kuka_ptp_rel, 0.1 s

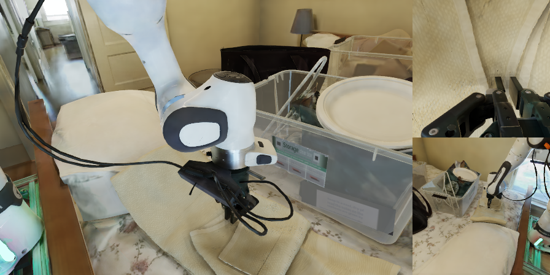R joints -26 28 2 -135 -6 162 -32, 460 -197 54, 0 -1 -100, -25 97 -1, 13. Camera 185 -547 539, 45 74 -51, 84 -54 -4

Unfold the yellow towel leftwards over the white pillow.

PTP_REL {A1 0.06, A2 -0.11, A3 -0.04, A4 -0.04, A5 0.03, A6 -0.10, A7 0.17}
GRIP(0.2)
